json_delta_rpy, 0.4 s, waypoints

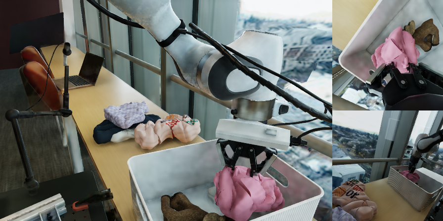R 658 -34 137, -2 -1 -100, -71 70 0, 40. Camera 295 -420 527, 35 85 -39, 92 -38 0

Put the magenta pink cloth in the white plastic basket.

{"arm": {"position": {"x": 2.3, "y": 1.6, "z": -36.6}, "rotation": {"roll": 0.5, "pitch": -1.3, "yaw": 0.3}, "grip": 0.00}}
